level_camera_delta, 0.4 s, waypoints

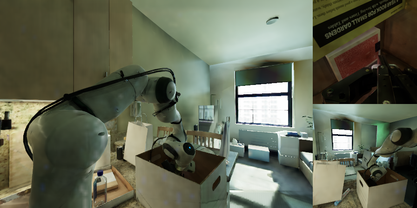R 111 485 880, -18 75 63, -50 -63 60, 0. Camera 541, 0 -1 100, 100 1 0

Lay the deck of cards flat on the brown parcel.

R481506519494503508501
